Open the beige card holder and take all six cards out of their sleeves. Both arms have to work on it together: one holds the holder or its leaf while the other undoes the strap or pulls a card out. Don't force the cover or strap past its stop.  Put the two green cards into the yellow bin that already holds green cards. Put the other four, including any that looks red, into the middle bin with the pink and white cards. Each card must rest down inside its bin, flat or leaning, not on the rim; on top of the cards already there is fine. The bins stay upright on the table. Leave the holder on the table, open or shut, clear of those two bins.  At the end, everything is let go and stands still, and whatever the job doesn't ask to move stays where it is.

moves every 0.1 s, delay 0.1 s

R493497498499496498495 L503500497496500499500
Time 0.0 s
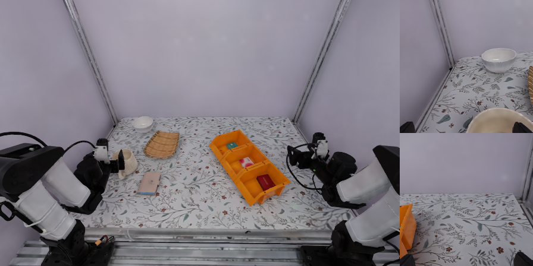C540 R597632381486509599599507514090 L396635380483508598597519515090

R486494495497493496495 L506500494492501498500
R474489491495487493492 L510498490485502496500
R465485489494482491492 L514498487480502494500
R457488488491477489492 L516508485472502494500
R454493488489475488492 L516520483466501494500
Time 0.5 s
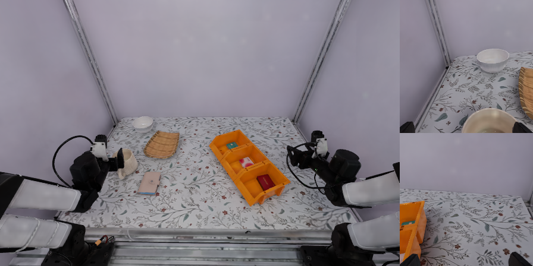C540 R590626377474512596597501526078 L400627377487515598598515510090

R453498485486474487492 L515533480460501495500
R452501482485474486492 L514535476459501495500
R452502480485474486492 L513530474461500495500
R453502478486474486492 L514523473464501494500
R455503476487474486492 L516518474466501493500
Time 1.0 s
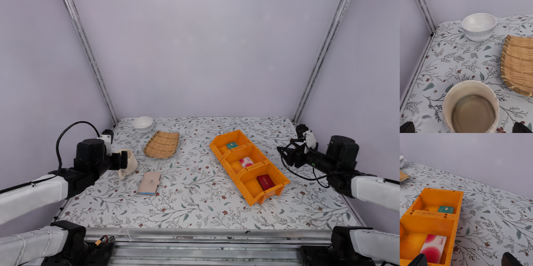C540 R573622373451529582584492553065 L406632372492552585599512502090

R456502475487474486492 L517517474466502493500
R455500473489476488492 L517517476469502493500
R454499472491478489492 L516515477472502494500
R454503470491480490492 L514512479476501494500
R470503479493487493492 L511507484483501495500
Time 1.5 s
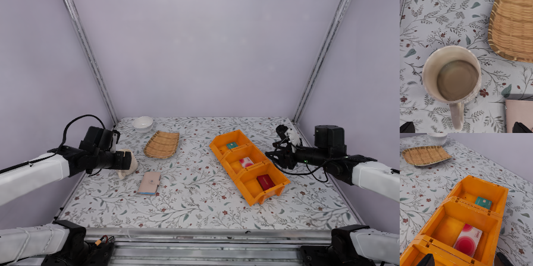C540 R555622363434546560563490577051 L411636366497578562600505497090

R473502482494489493492 L514506484484501495500
R472502483495490492492 L518507483484501495500
R464500480495488491492 L522507483482501495500
R471498485497490494492 L517504487486501496500
R474500485497491494492 L516506485486500495500
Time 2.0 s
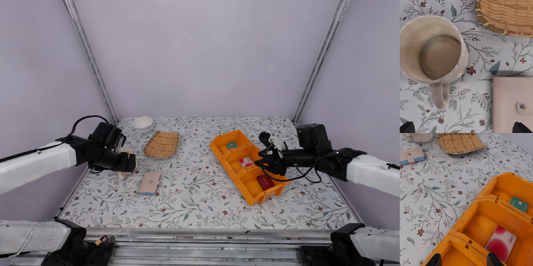C540 R542624354430556544548492587038 L417639362502589546600501494090

R474502484497491493494 L518507485486500495500
R466502480496488492500 L522509484483501495500
R470499484498489494500 L519506487486500496500
R472500485498490494500 L518508487486500495500
R472503483497490494500 L519509486485500495500
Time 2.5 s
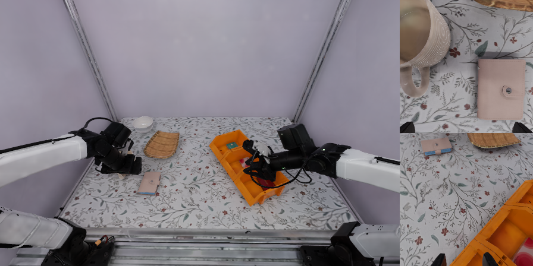C540 R532627348429563532536494593033 L422643358506595532600496494090

R464503478497488493500 L522511486483501495500
R470501481497490495500 L519509488486501496500
R472501483498491495500 L518509488486500496500
R475501486497492495500 L517508488487500496500
R472500485497491495500 L518507489487500496500
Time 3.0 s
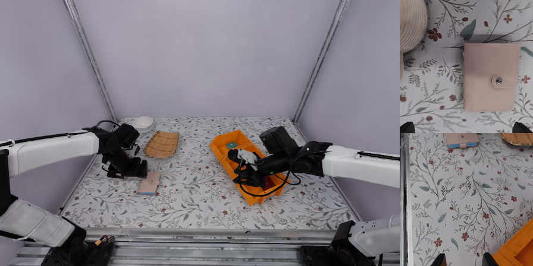C540 R521630340431570518522496597033 L428648355509598516599491494090

R474500484497491495500 L517507489488500496500
R481499489498494497500 L513504490490500497500
R485498491499495497500 L511502491491500497500
R487498493499496498500 L510501493492500497500
R487497494499496498500 L509501493493500498500
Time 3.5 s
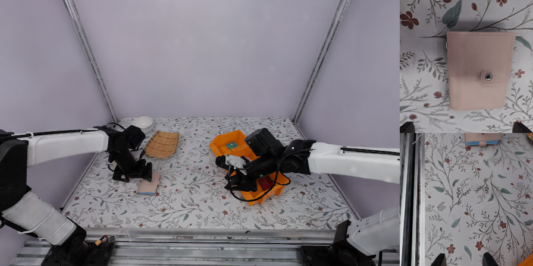C540 R514632335433574509513499599033 L432651353513599507599488494090

R487496494499496499500 L509501493493500498500
R488496495500496499500 L508500493494500499500
R488496494500496499500 L508500493494500499500
R488496494500496499500 L507500493494500499500
R490496496500497499500 L506499494494500499500
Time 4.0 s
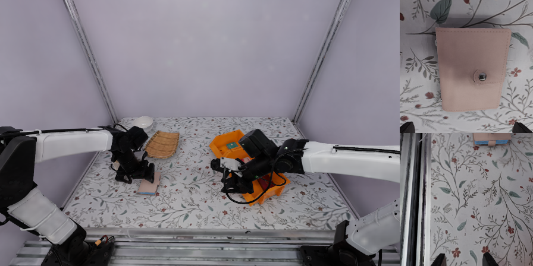C540 R511633332434575506509501600033 L434653352514599502599486494090

R492495498 L505498494495500499500
R494495500 L504497495496500499500
R495494500 L503497495496500499500
R495494500 L503497495497500499500
R495494500 L503497495497500500500
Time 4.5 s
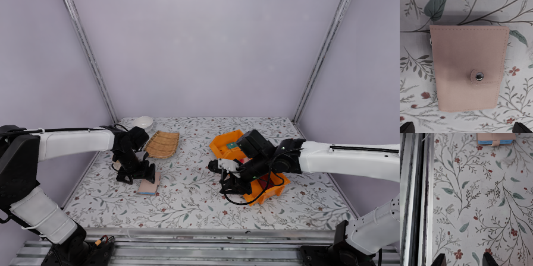C540 R510633332435576505508501600033 L434653352515599500599485494090

R495495500 L502497496
R498498500 L501498497
L500500498
L499501498
hold
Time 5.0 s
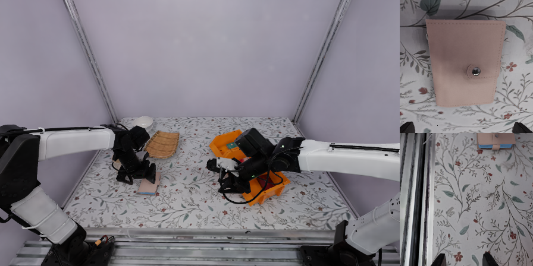C540 R509632332435575505508501600033 L435652351515599498599485495090

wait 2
L502508505
L504516510500502500500
L504516510
L505517512501503499500
L505514513503503498500
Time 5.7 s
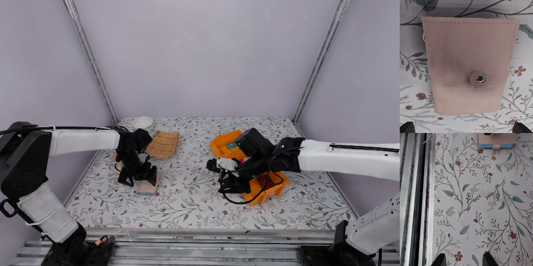C540 R509632332435576505507500600033 L435657351513599494599487495090

L505511512504503498500
L504512510503503498500
L503511507503503498500
L502512505503503499500
L500511503502502499500
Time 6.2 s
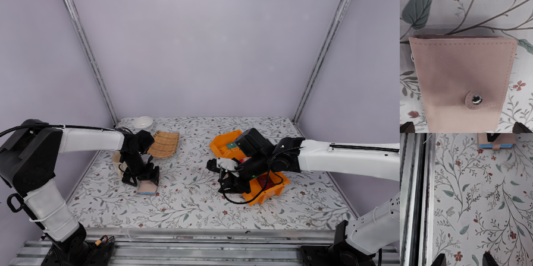C540 R509632332435576505507500600033 L437660354514599496599486494090

L500512500
L500513500
L500514499
L500513499
L500510499
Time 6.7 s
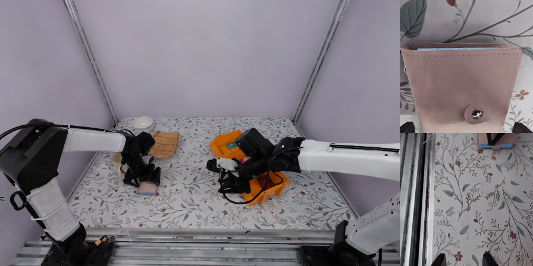C540 R509632332435576505507500600033 L437663355514599497599485494090

L500507499
L499506499501502500495
L499506498500502500495
L499506497500502500492
L499505497500502500492
